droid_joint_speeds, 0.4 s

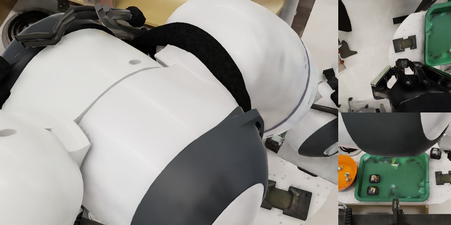R joints -19 62 -9 -86 13 146 -28, 602 -302 61, -2 0 -100, 11 99 0, 43. Camera 153 -209 954, 44 18 -88, 38 -93 0

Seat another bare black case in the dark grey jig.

[-0.06, -0.03, 0.07, -0.28, -0.01, 0.26, -0.20, 0.62]
